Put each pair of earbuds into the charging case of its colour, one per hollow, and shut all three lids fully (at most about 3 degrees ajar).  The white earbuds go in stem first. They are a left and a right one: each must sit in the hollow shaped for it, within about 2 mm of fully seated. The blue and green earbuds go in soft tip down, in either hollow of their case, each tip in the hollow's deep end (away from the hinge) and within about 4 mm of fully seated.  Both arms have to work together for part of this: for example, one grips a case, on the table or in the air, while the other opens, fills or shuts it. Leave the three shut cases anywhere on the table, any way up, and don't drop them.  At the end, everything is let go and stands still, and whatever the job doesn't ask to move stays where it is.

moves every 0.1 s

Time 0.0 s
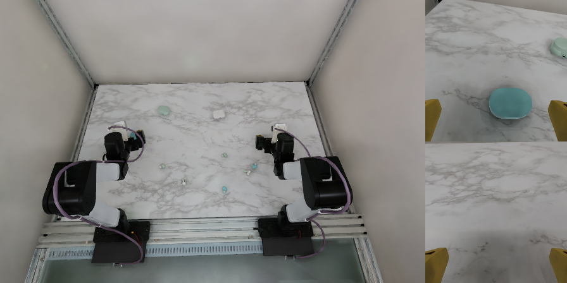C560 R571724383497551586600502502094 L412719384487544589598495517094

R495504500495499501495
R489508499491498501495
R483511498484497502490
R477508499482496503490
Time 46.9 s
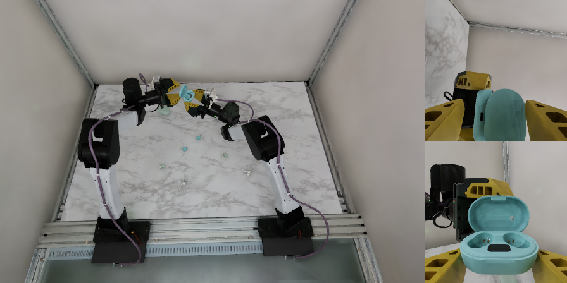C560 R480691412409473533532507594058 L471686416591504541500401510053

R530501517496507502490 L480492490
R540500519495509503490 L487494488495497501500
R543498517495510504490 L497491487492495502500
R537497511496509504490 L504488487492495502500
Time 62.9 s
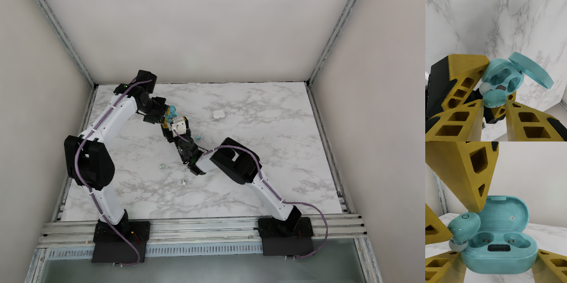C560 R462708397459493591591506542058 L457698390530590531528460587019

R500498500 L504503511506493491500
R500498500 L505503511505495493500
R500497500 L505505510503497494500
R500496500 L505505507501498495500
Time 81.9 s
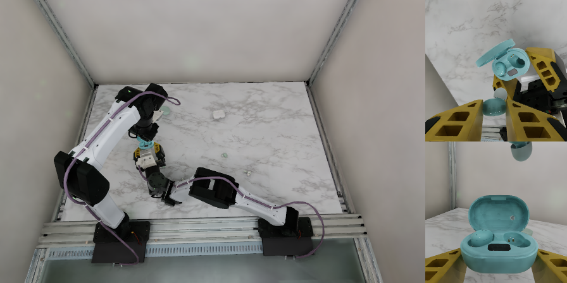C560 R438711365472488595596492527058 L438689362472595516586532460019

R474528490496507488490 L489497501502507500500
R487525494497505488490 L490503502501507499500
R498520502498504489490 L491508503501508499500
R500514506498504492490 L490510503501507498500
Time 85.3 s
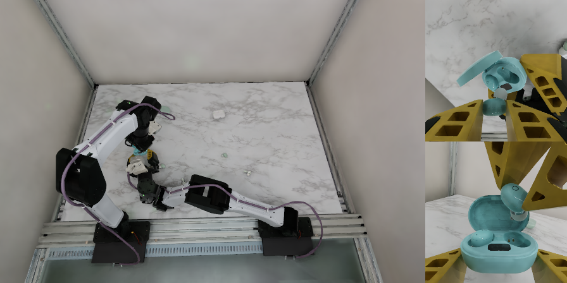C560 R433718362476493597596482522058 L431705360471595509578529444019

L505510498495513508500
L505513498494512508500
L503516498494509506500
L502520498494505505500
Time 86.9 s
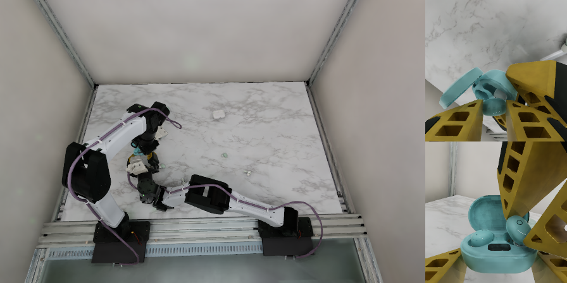C560 R433718362476493597596482522058 L433710360465593508568531433019

hold
hold
L500499499500499500514
L500498499500499500507
L500498498
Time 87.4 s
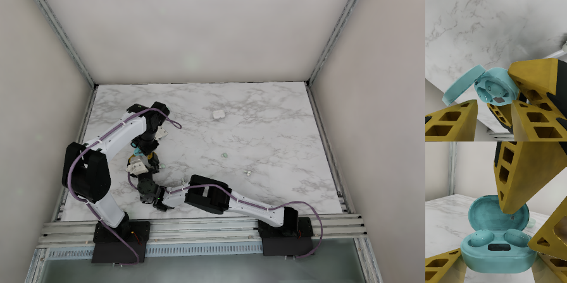C560 R433718362476493597596482522058 L433710360465593508567531433028

R499497500 L500498498
R499497500 L499490498
R499497500 L498483498
R499497500 L496469499500499498500
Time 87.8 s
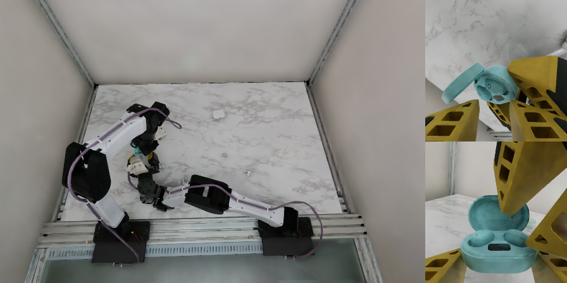C560 R433718362476493597596482522058 L433709360464593507567531433026

R499497500 L496456502501499497500
R499497500 L497450509502499491500
R499498500 L498450512501499485500
R499498500 L499464507500499487500
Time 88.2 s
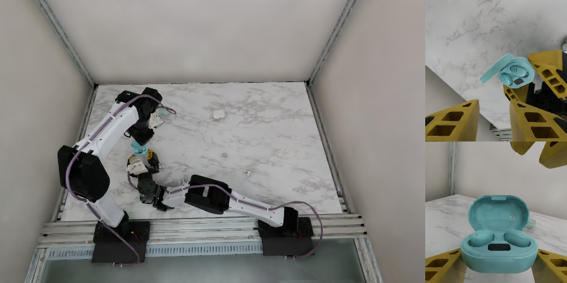C560 R433718362476493597596482522058 L432696366471595512571530436026

L502467508500501484500
L505470509500502482500
L505466515502502478500
L503468518503503476500
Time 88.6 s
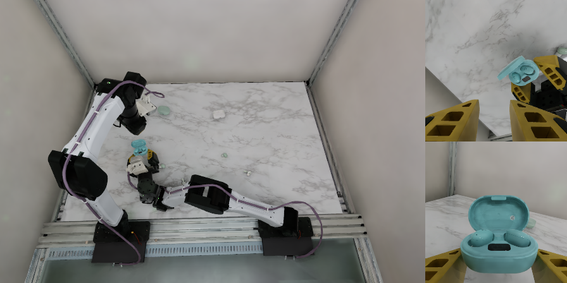C560 R433718362476493597596482522058 L430687370483597516575523438026

R498491494500495506490 L503479514502505475500
R496483488500490512490 L503487512502506475500
R496475482499486518490 L503497509502507474500
R496464480499484523490 L503502509503507473500
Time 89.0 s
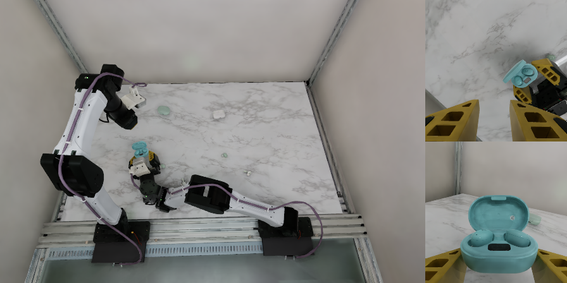C560 R433720360470493595595487529058 L425684373506598517578506438026

R495459483499487522490 L503512504504507473500
R494460486500490518490 L505516502504507475500
R497471490500494512490 L508512502507507478500
R499481493500496507490 L510500504511506481500
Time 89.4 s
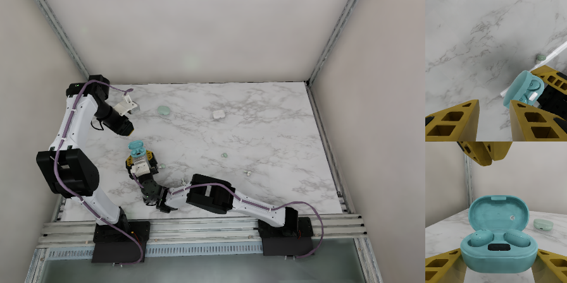C560 R431714358464490593593500536058 L422694371525596511576487437026

R501486494500497505490 L510495504512505483500
R501486495500497504490 L508492504512503485500
R500485495501498504490 L508491505511503487500
R499485496501499504490 L507491504510502489500
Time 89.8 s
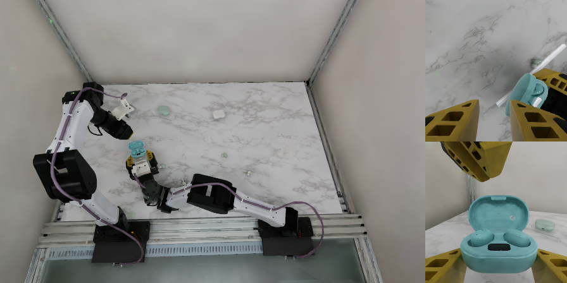C560 R432713357463490592593501537058 L422697370534593514574483435026

R499490498501499503490 L507492504509502490500
R500497499 L506492503509502490500
L506491503508502490500
R501503501 L506489504508502492500
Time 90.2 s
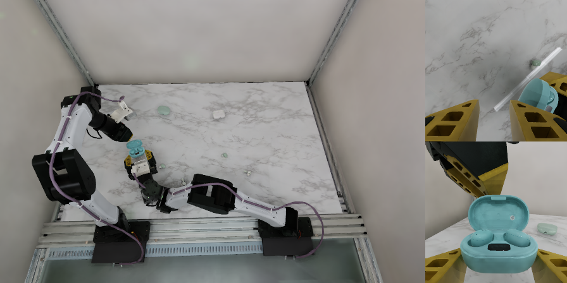C560 R431710356462488592592504538058 L422699369539591515573479435026

R501503501 L507486505508502493500
R501503501 L508485505508501494500
R501503501 L507485504507501494500
R501502501 L507486504507501495500
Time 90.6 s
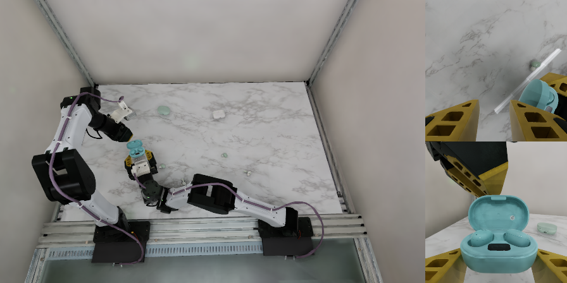C560 R431710356462488592592504538058 L422699369541590516572479434026

R501502502 L507485504507501495500
R500502501 L506487503506500495500
R500501501 L504492502504500496500
L502497501
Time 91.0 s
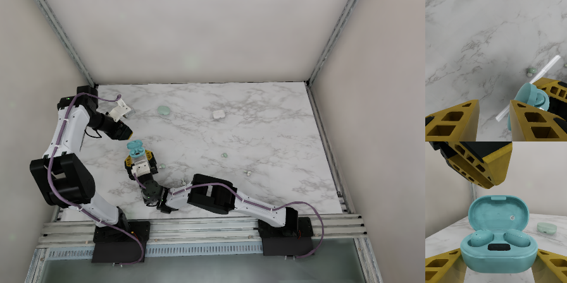C560 R432710356462488592592504538058 L423696370544587521571481433026

hold
hold
hold
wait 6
L504507497500500500495
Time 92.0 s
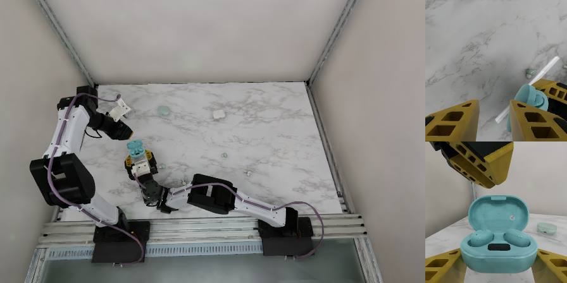C560 R432710356462488592592504538058 L424696370545587522571480432025

L509513494500499500495
L510513490500499500490
L509505490502499501490
L509501488501499501491
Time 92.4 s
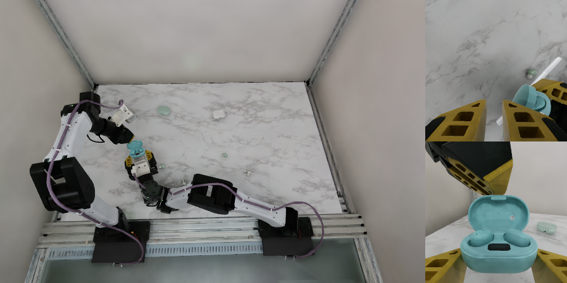C560 R431710356462488592592503538058 L425699368545586524571482432014

L509502485499499500493
L509503483497499500494
L509503481496499500500
L507504484495499500500
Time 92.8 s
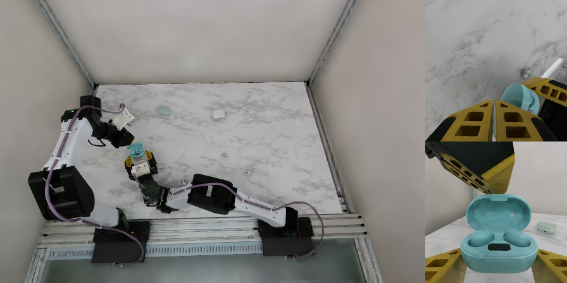C560 R431711356462489592592503538058 L427699364545585526570484431001

L506504485495498500500
L505502487496498500500
L506499487497498501500
L506498488
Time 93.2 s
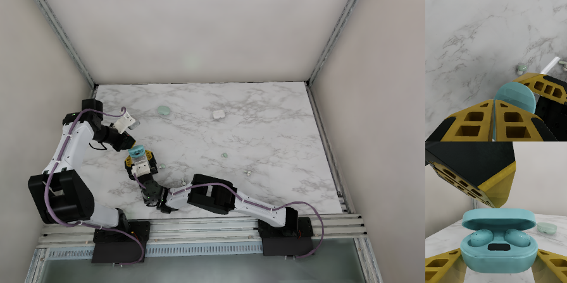C560 R432710356462488592592504539058 L428700361546586524570482431001

L505499488498498501500
L504502487497498501500
L503501490497498501500
L502500494497498501500
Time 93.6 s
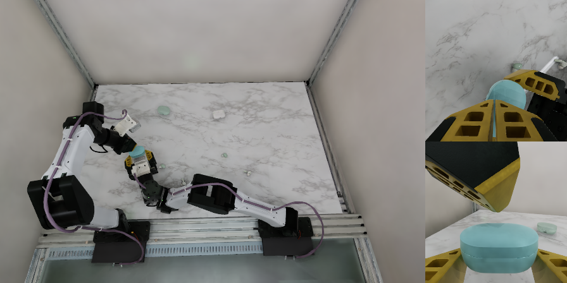C560 R432710356462488592592504539058 L429700359546586524570482432001

L502500496498498501500
L501500496
L501500496
L502499496
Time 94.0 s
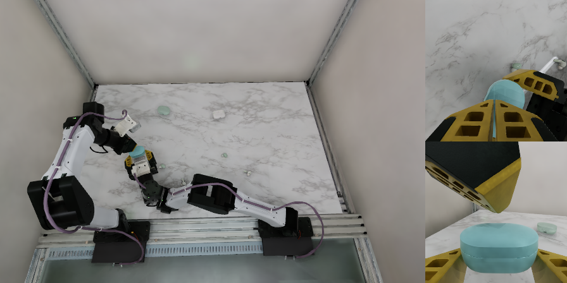C560 R432710356462488592592504539058 L430700358546586524571481432001

L501500497
L500500498
L498501498
L498501499
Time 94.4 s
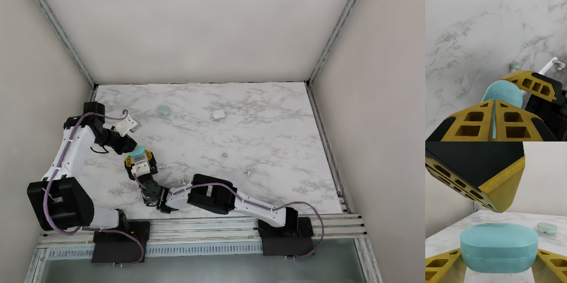C560 R431710356462488592592504539058 L430700358545586524572481433001

hold
hold
hold
hold
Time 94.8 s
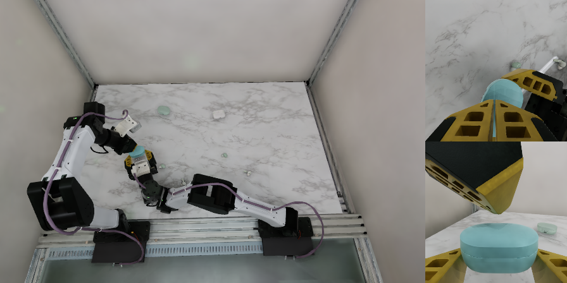C560 R431710356462488592592504539058 L430700358544586524572481433001

hold
hold
hold
R512496507499501498490 L499485505500501500537
R524490513499501497490 L499471509500500501537
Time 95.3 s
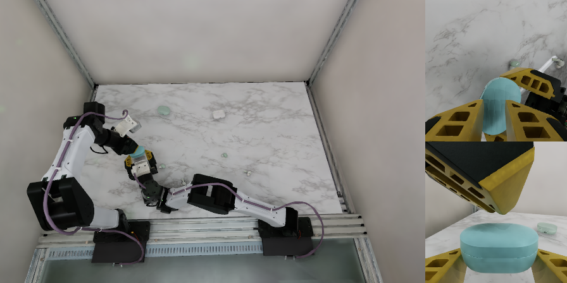C560 R432711356462488592592503539058 L430698358544587523572481433028

R522491510499501497490 L499472510501500501520
R530481514500501498490 L500470508501500502500
R533475515500501500490 L501471502498499502500
R541476514499501498490 L501462503499499503500
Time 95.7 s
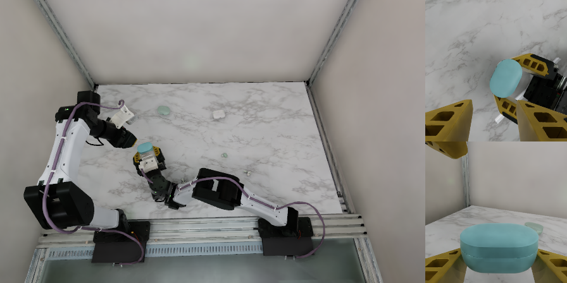C560 R441709361463492592593497537058 L430686360542586527572486432038

R531477511 L500471503
R533478509500500501490 L502474496498497503500
R536482507499500501490 L505474491496496505500
R544485506499500499490 L507464490497496506500
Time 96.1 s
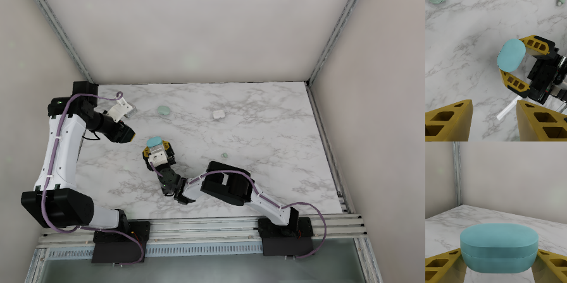C560 R451705364463495593593493537058 L432675359539588528573489433038

R534483506 L504472494499496505500
R535482507500501503490 L505492489493494506500
R537483506499500503490 L509510484488493508500
R546486507498500501490 L515512481486492510500
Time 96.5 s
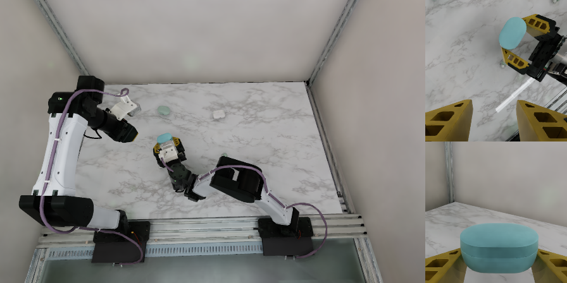C560 R461703367464497593593490536058 L436671354533591524575490435038

R550485511498501501490 L514522486487491511500
R550486511498501501490 L511531492487490512500
R549491510497501500490 L509540496487490513500
R547496508496501498490 L509545503490490513500
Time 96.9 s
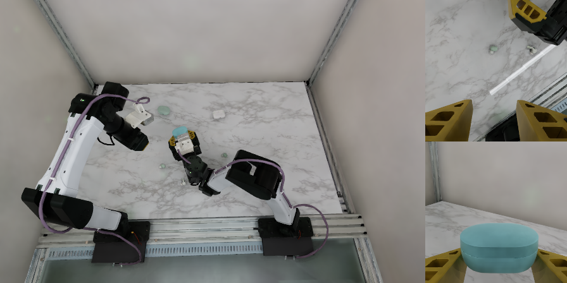C560 R474699372466498594593489534058 L441678349524596513578489439038

R546499508495501498490 L509548511493491512500
R546501508494500497490 L509549517496492511500
R534504504495500498490 L506536520499494508500
R534506504494500498490 L507536520501495507500
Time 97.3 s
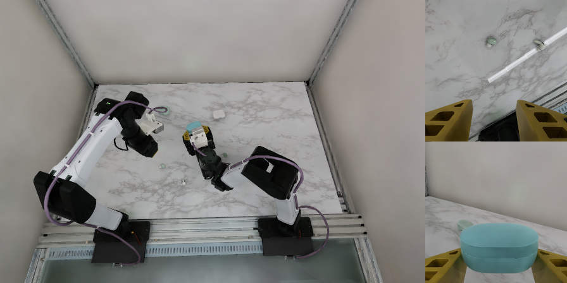C560 R489697376468503595594487532058 L445692348513599503582491444038

R536509504494500497490 L507539520501495506500
R544511505492501496490 L509547517500496507500
R536507504494501498490 L507538517500497505500
R535508502493501499490 L506538516501497505500
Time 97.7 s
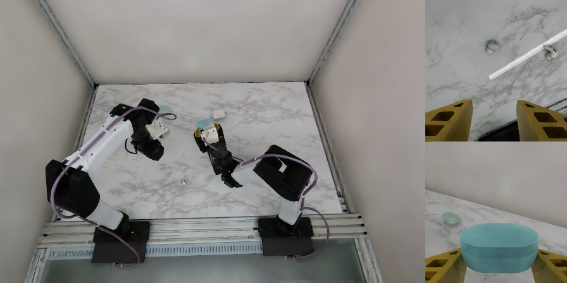C560 R500698380470509595594485531058 L447703350508600500584493446038

R536512499492500499490 L506540515502497505500
R544516499490501498490 L507549511500498506500
R536513499492502499490 L506540510500498505500
R535514497492502499490 L504540511502498504500
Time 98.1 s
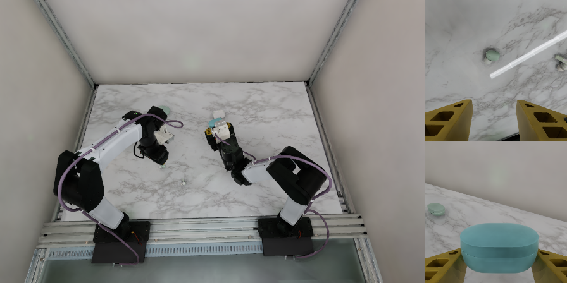C560 R511700382472516595594485530058 L449714350504600498584496446038

R536519495491501499490 L502541511503498503500
R543522494489502499490 L502550508502498503500
R536517495492502500490 L502540509502499503500
R533519495491502501490 L502525511503499502500
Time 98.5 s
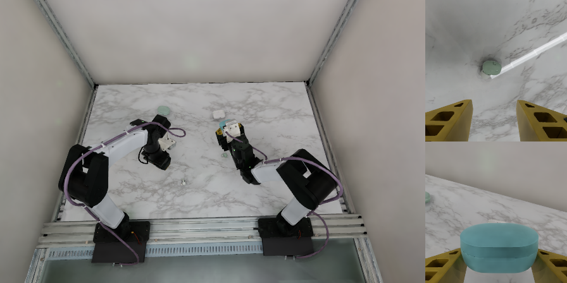C560 R521704383474523594594486529058 L449725350502600497585497447038

R533524494489502502490 L502511513504499501500
R540528494487502502490 L501508510503499501500
R543531498487504502490 L499508507
R539533500487503503490 L499508506
